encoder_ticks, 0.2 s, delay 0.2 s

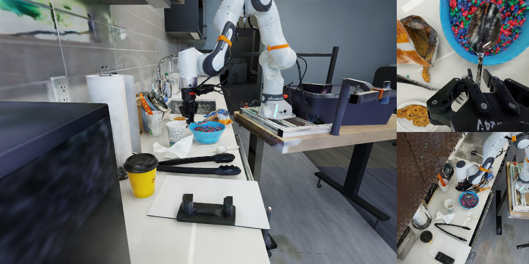R joints 2 22 10 -127 -3 148 59, 530 119 68, -4 4 -100, 73 68 0, 30. Camera 750 1113 380, -24 -91 -34, -97 25 1
2065,2296,2163,599,2019,3732,2719,30

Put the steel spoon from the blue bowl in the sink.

2065,2304,2165,609,2028,3729,2714,30
